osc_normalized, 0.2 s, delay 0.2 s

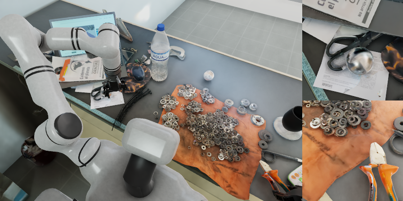R 241 -385 33, 30 30 -91, 73 -69 1, 45. L 293 305 84, 15 22 -96, 83 -56 0, 62. Camera -98 -88 711, 54 30 -79, 48 -88 -1

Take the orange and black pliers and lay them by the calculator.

[0.001, -0.006, -0.019, -0.002, -0.001, -0.002, 0.81, 0.002, 0.075, -0.030, 0.026, -0.024, -0.008, -1.00]
